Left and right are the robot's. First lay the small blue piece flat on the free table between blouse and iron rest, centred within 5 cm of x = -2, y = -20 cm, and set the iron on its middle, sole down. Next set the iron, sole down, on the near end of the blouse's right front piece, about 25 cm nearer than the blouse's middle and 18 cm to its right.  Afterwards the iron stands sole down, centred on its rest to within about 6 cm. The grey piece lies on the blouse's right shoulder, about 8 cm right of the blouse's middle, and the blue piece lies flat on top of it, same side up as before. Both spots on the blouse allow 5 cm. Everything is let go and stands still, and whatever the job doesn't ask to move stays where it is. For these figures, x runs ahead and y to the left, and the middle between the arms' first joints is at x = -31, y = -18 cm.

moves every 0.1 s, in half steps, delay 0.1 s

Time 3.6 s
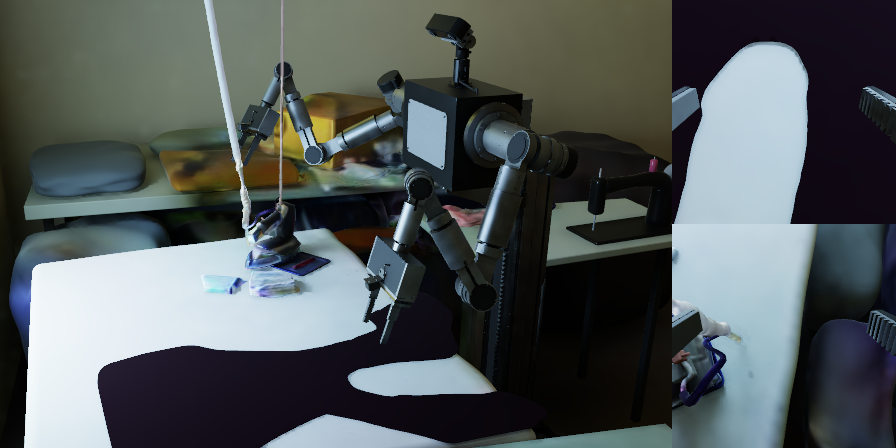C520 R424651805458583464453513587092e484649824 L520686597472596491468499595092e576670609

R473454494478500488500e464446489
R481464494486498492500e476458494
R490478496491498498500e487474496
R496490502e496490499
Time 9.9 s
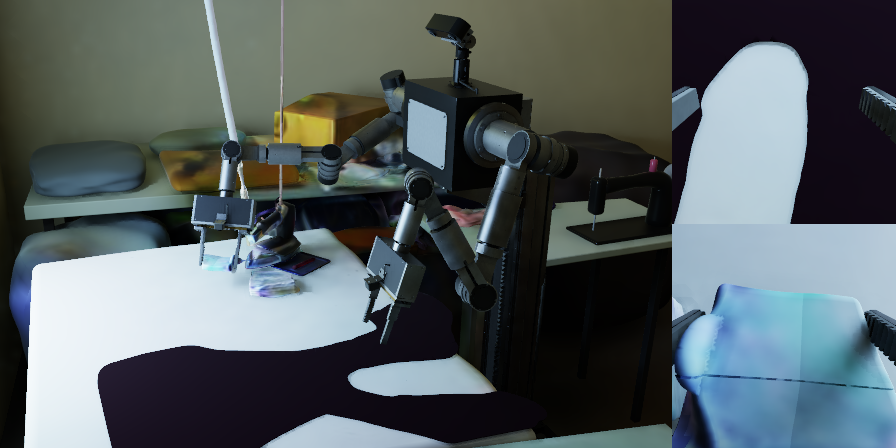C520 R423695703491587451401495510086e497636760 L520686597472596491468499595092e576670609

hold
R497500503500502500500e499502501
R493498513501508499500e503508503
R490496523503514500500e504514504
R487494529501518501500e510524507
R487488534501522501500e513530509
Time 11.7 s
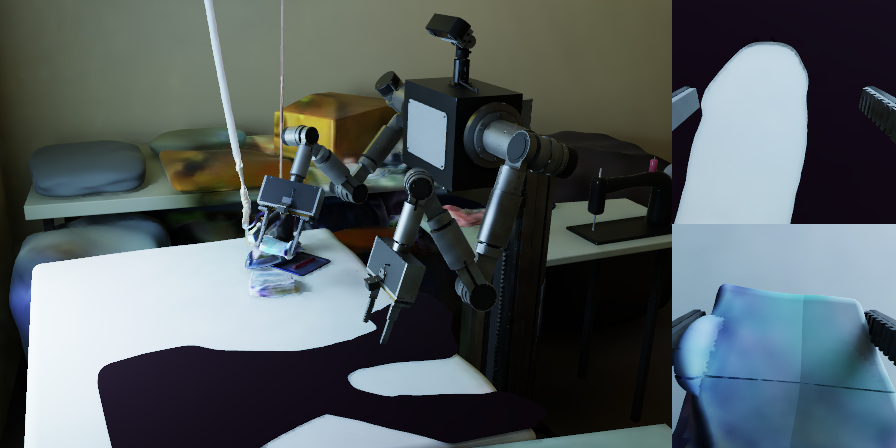C520 R471682696475583450405489529085e516667775 L520686597472596491468499595092e576670609

R662532492504478493500e529528527
R650532502505480491500e526524524
R621528508505484491500e521518519
R590520509503488494500e513512515
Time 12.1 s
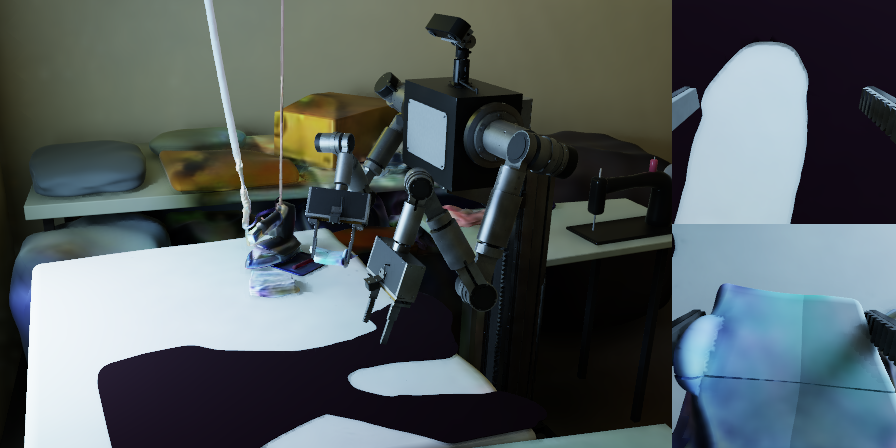C520 R503688695488586450401494514085e521672780 L520686597472596491468499595092e576670609

R553512508503492497500e507508510
R517506505e503502503
hold
hold
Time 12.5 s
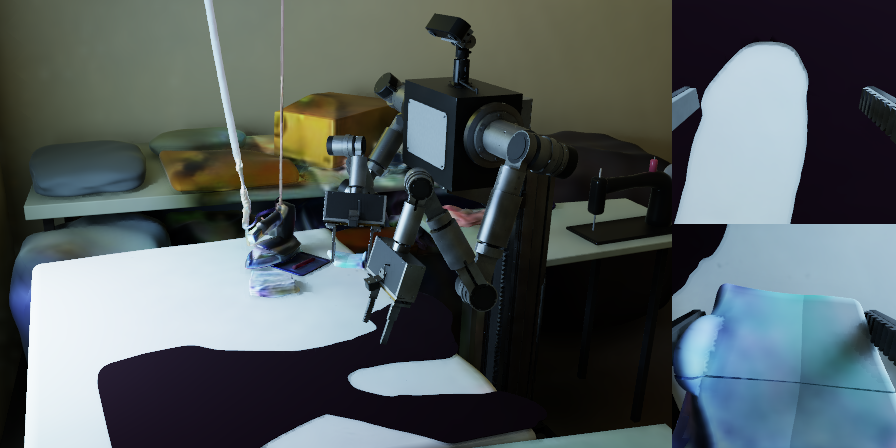C520 R510690696491586451401495511085e523674782 L520686597472596491468499595092e576670609

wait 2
R499512499
R500524500
R501528501
R500530500
R499528501
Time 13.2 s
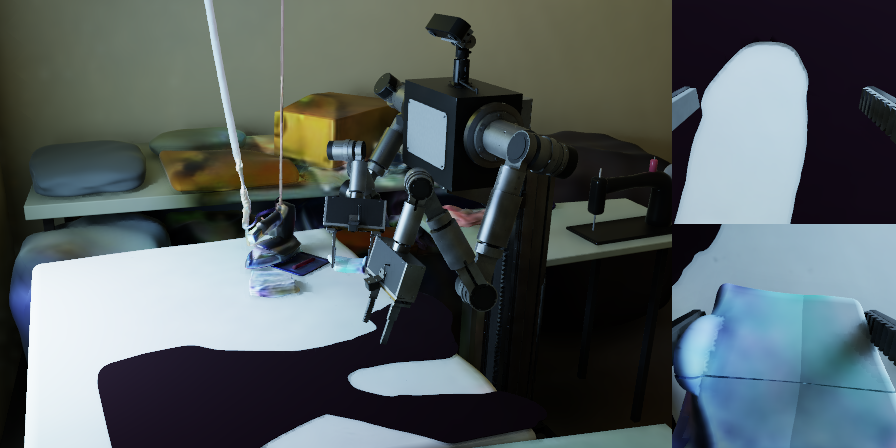C520 R510695696491586450401496511085e525675785 L520686597472596491468499595092e576670609

R499528501
R500526500
R500524500
R500526500
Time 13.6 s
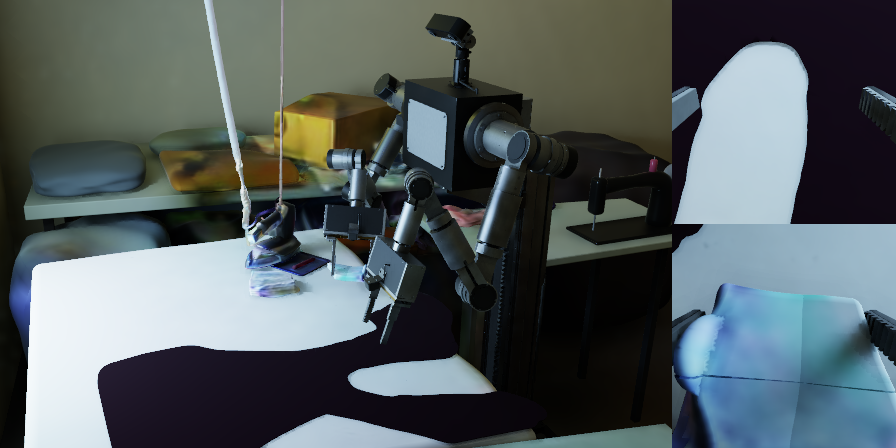C520 R510700696491586450401496511085e526677788 L520686597472596491468499595092e576670609

R500528500
R499528501
R499528501
R500522500
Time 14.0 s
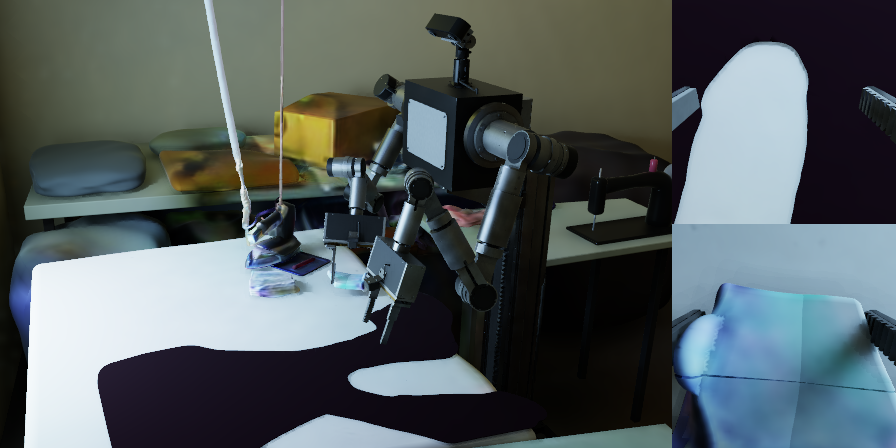C520 R509706696491586450401496511086e528678791 L520686597472596491468499595092e576670609

R501516501
R501512501
R500506500500500500514
R499502499500500500507
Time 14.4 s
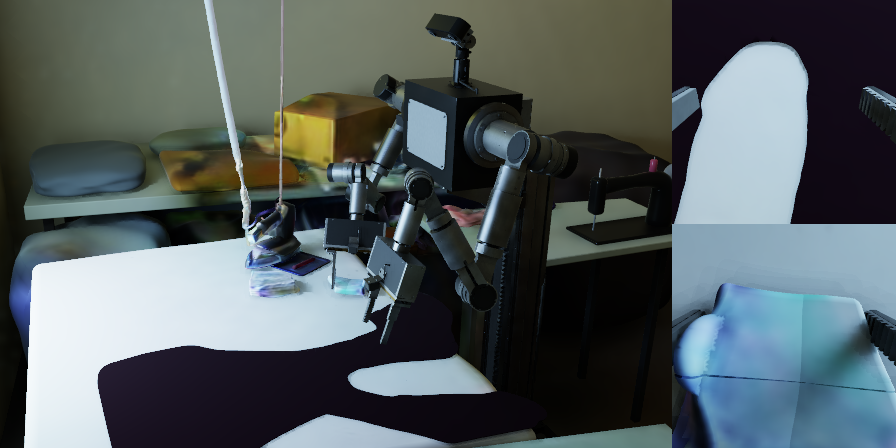C520 R510709696491586450401496511088e529679792 L520686597472596491468499595092e576670609

hold
hold
hold
hold
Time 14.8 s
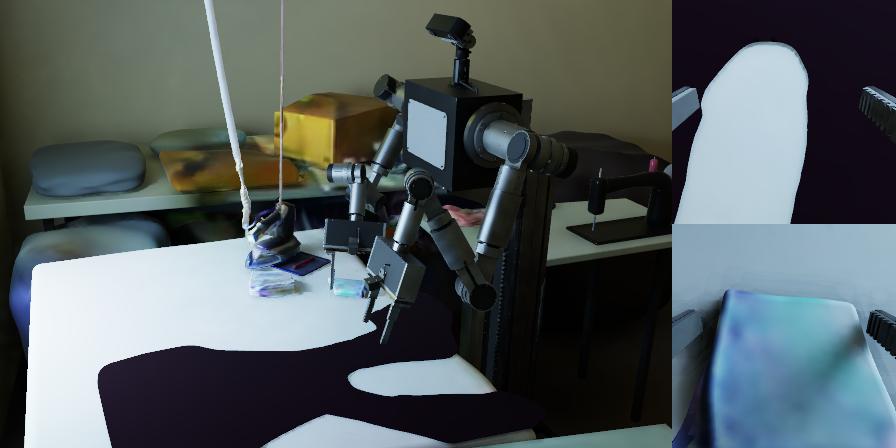C520 R510709696491586450401496511092e529679792 L520686597472596491468499595092e576670609

R500488500
R500476500
R500472500
R500472500
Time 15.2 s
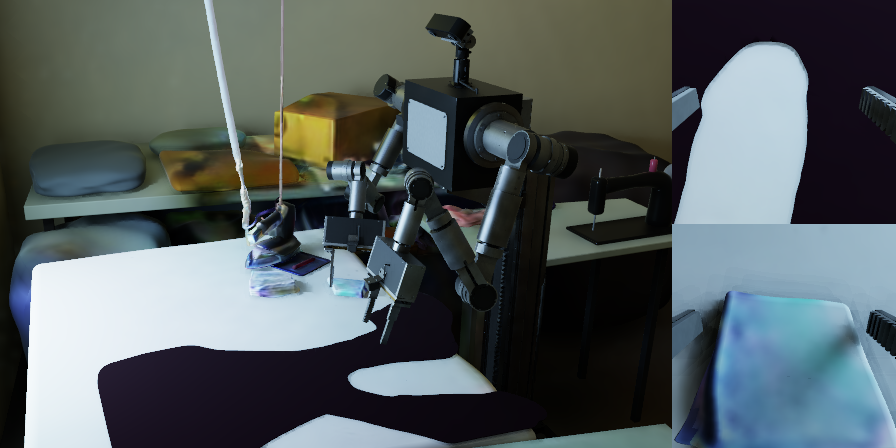C520 R509706697490587451401495511092e528678791 L520686597472596491468499595092e576670609

R500470500
R500470500
R500472500
R501472499
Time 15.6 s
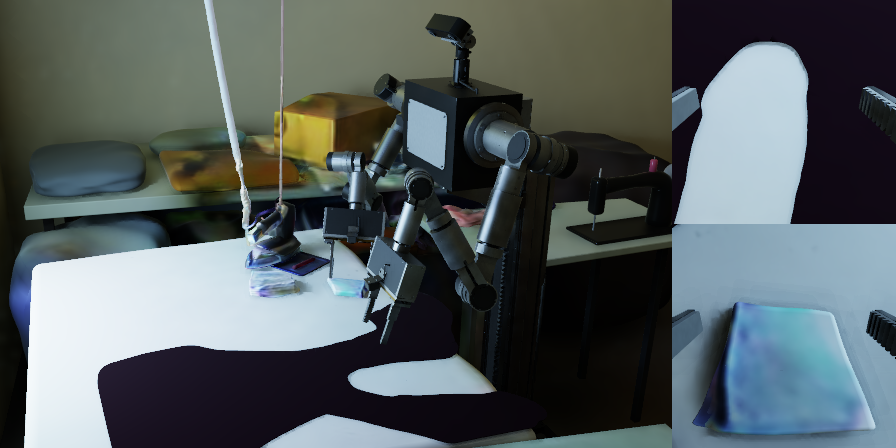C520 R509700697490587451401495511092e526677788 L520686597472596491468499595092e576670609

R501484499
R499496499
hold
hold
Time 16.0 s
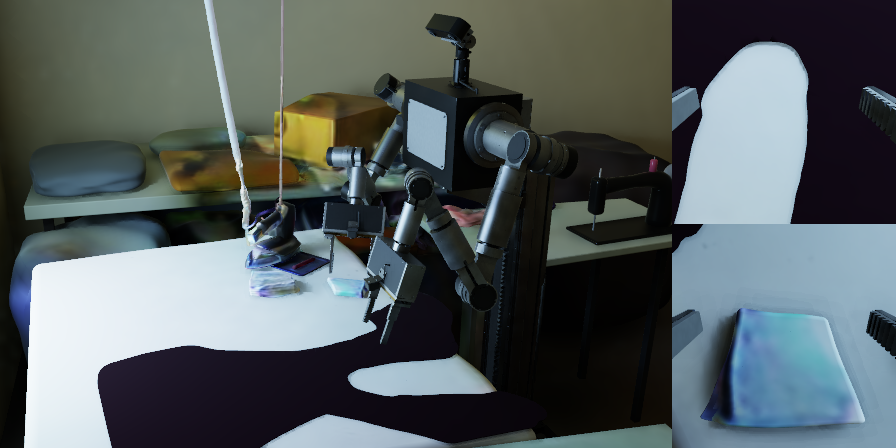C520 R509698697490587451401495511092e525676786 L520686597472596491468499595092e576670609

R493496502e500500500
R469484504499502507500e496496496
R437468510499506513500e490492491
R409454519499508516500e485488481
R388442530501510517500e481484477
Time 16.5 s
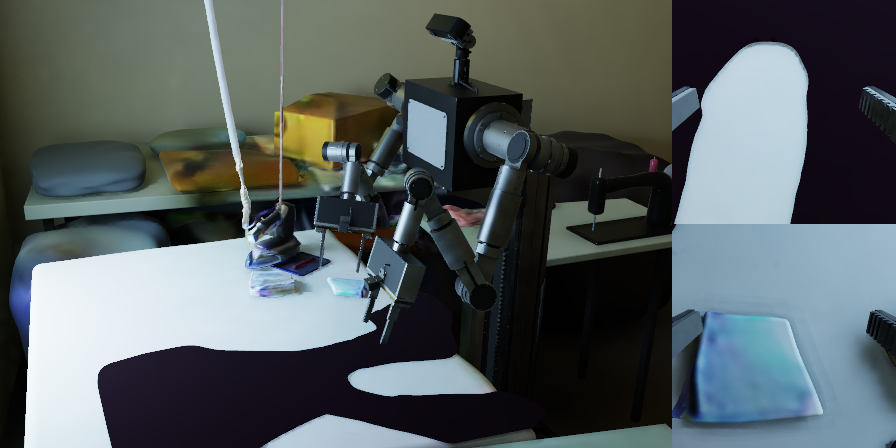C520 R497692699482585451402488514092e523674784 L520686597472596491468499595092e576670609

R374434545502514518500e476478473
R369428562502516518500e475476471
R374428577505518515500e472472469
R385434590505520510500e472468466
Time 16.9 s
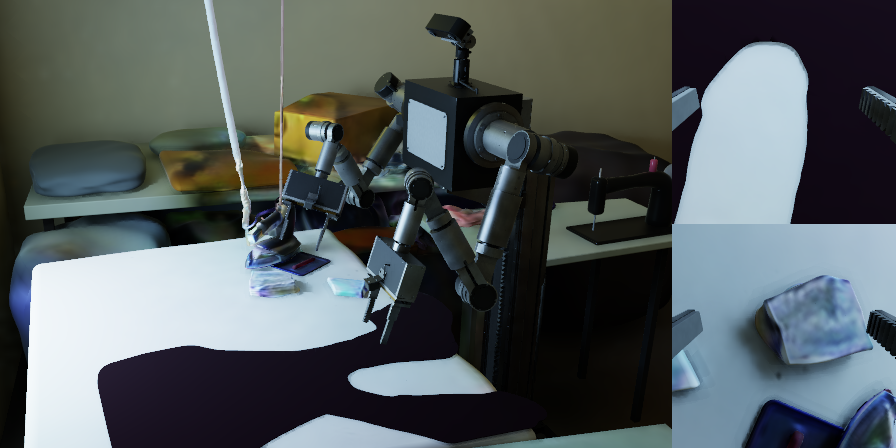C520 R469677712466583456407474524092e518669778 L520686597472596491468499595092e576670609

R401444599504518504500e472466469
R418454607504518498500e470464467
R439464604504516493500e470460467
R462476598501512487500e472460471
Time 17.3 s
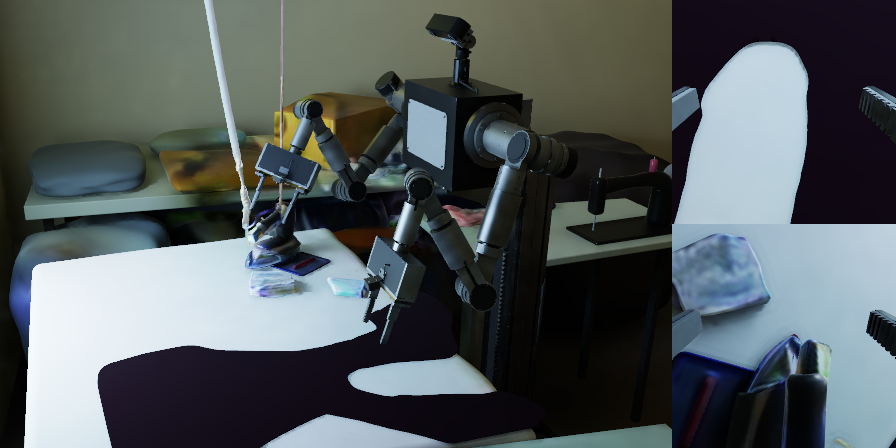C520 R451667735461585465410473535092e512662771 L520686597472596491468499595092e576670609

R481488586498508485500e475462474
R496496572495506482500e478464477
R508502559492504479500e481466480
R516504545491502481500e484468482
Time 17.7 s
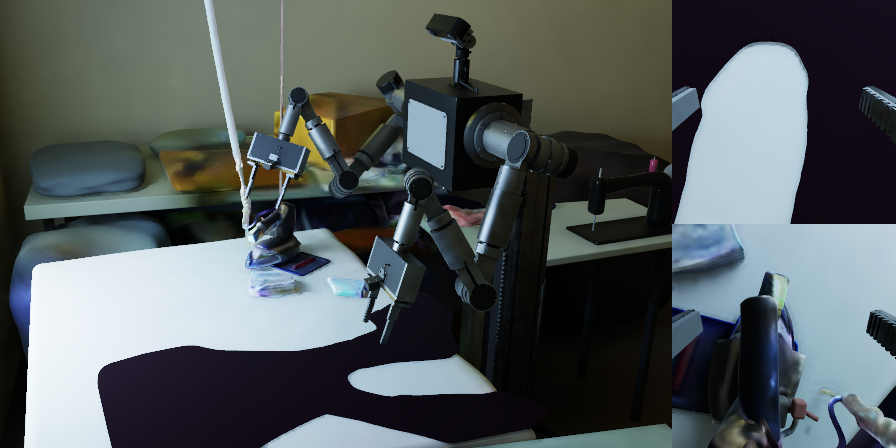C520 R449666751471588464409486539092e507655766 L520686597472596491468499595092e576670609

R521504530491500483500e487474485
R521504519491498486500e488480489
R516502512491498489500e491484492
R510500507495500493500e496490496
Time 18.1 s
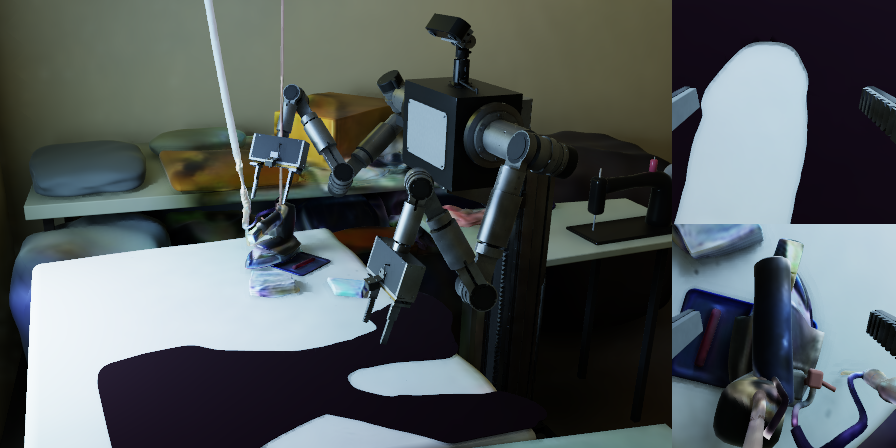C520 R453667756481589458408498539092e505650764 L520686597472596491468499595092e576670609

Re499498499
hold
hold
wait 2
R501512499500500500477
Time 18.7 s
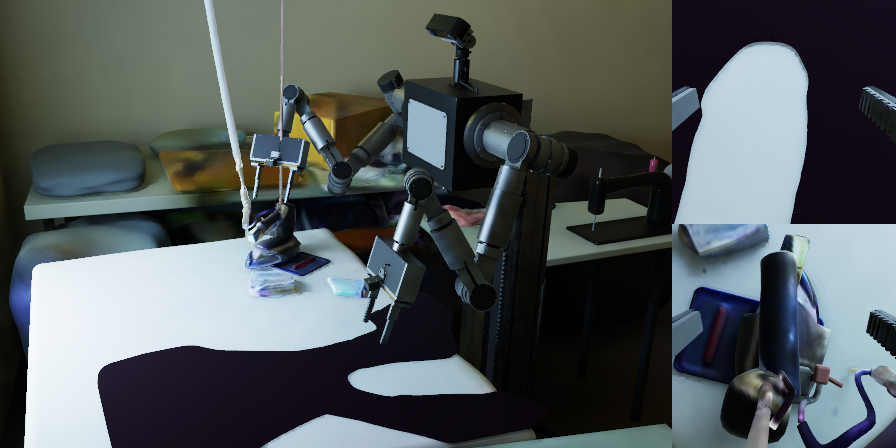C520 R453667757482589457408500539092e505649763 L520686597472596491468499595092e576670609

R503524500500502500477
R504530501500504500486
R504528501
R506528500
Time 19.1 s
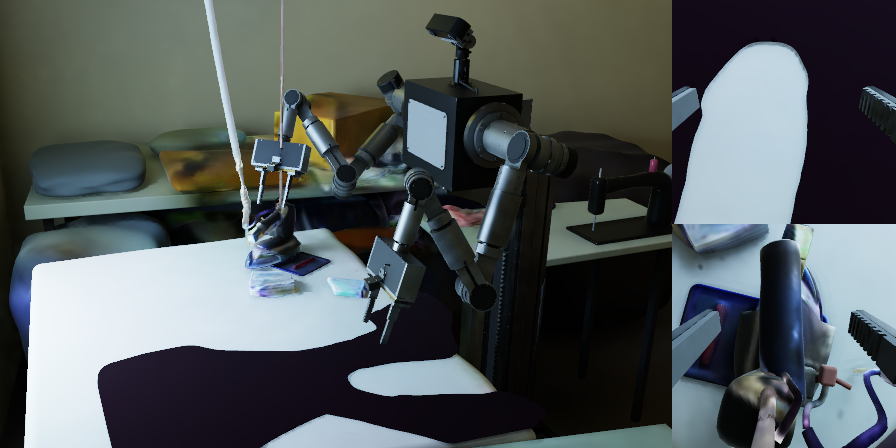C520 R454672757481589458408500540071e508652763 L520686597472596491468499595092e576670609

R504528498500502500500
R503522500
R503524500
R500526500e521504489
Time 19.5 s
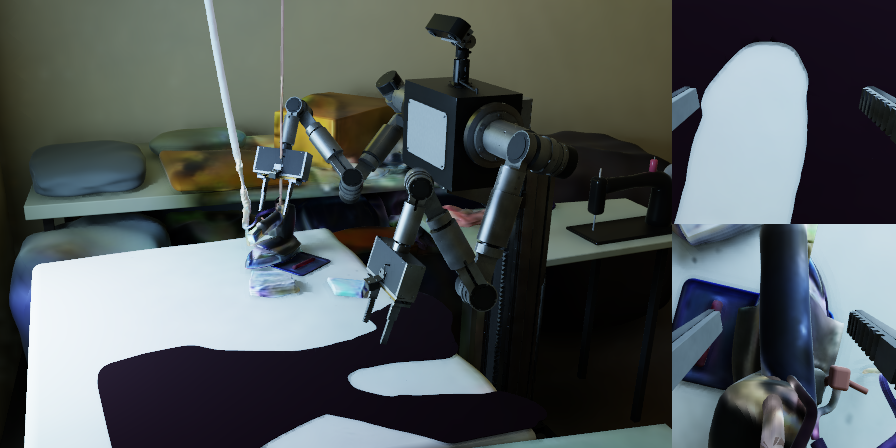C520 R455677757480588458409499541070e513655762 L520686597472596491468499595092e576670609

R501528499e522504491
R501528499
R500528500
R500520500
